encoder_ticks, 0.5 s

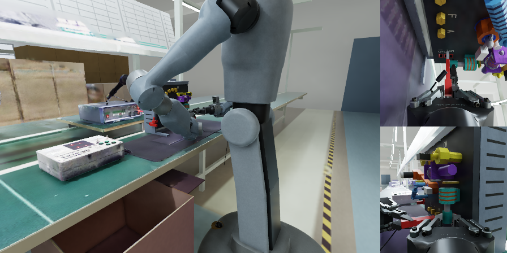R joints -31 33 -38 64 73 41 -57, 477 -208 90, 42 91 -3, 91 -42 -2, 20. L joints 18 -60 74 -88 -144 -18 35, 407 -169 75, 53 -85 -1, 2 1 100, 14. Camera -273 801 309, 57 -79 -24, -81 -59 0
1700,2425,1616,2781,2875,2514,1399,20,2254,1362,2890,1043,411,1849,2441,14

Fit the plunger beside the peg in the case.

1654,2425,1706,2800,2836,2479,1392,0,2256,1326,2884,1068,408,1842,2430,0
